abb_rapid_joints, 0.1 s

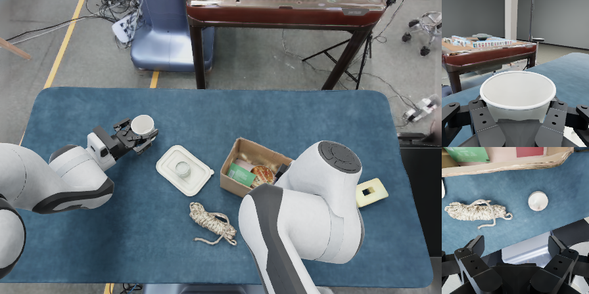R joints -5 -24 13 -155 21 118 -21, 319 -157 202, -22 21 -95, -50 -86 -7, 85. L joints 15 35 -3 -123 -117 112 115, 648 204 96, 71 -69 -17, -70 -72 2, 63. Camera 252 -42 870, 39 -1 -92, 2 -100 1
T_ROB_R: MoveAbsJ [-5.4,-24.3,13.3,-154.6,21.2,117.6,-21.4], vmax, fine, tool0;
T_ROB_R: g_MoveTo 84.9;
T_ROB_L: MoveAbsJ [15.1,34.9,-3.0,-123.0,-117.5,112.5,114.8], vmax, fine, tool0;
T_ROB_L: g_MoveTo 62.9;

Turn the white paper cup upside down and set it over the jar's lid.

T_ROB_R: MoveAbsJ [-7.0,-18.6,12.5,-149.4,24.5,112.3,-12.7], vmax, fine, tool0;
T_ROB_R: g_MoveTo 85.0;
T_ROB_L: MoveAbsJ [14.7,26.8,-3.9,-126.1,-110.8,116.1,98.9], vmax, fine, tool0;
T_ROB_L: g_MoveTo 63.0;
